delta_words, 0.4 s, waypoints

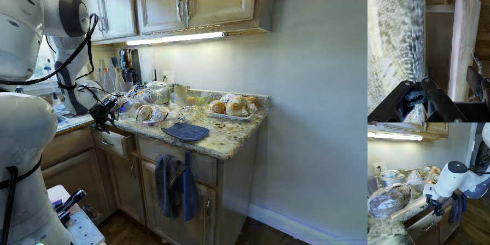R -443 391 968, 25 90 36, -52 44 -73, 48. Camera 367, -1 35 94, 100 4 0

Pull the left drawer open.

R left 3 down 1 near 5 tipnear 1 close 1
